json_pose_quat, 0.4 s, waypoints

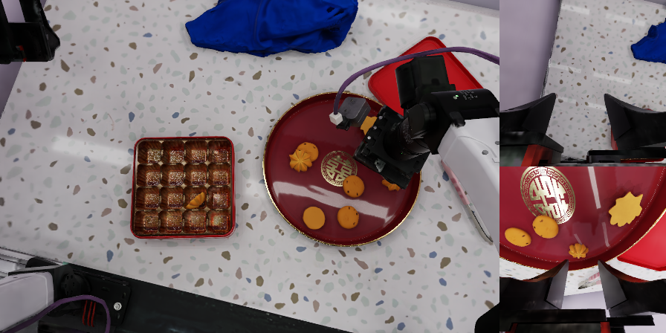R 354 -212 58, 4 5 -100, 95 -32 2, 56. L 371 416 219, 68 15 -72, 22 -98 1, 89. Camera 145 19 735, 21 4 -98, 22 -97 1
{"right": {"position": [0.354, -0.212, 0.058], "rotation": [0.010, -0.812, -0.582, -0.032], "gripper": 0.056}, "left": {"position": [0.371, 0.416, 0.219], "rotation": [0.039, -0.921, -0.102, -0.375], "gripper": 0.089}}

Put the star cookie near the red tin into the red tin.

{"right": {"position": [0.341, -0.220, 0.012], "rotation": [0.018, -0.809, -0.588, -0.011], "gripper": 0.057}, "left": {"position": [0.370, 0.416, 0.219], "rotation": [0.039, -0.921, -0.102, -0.374]}}
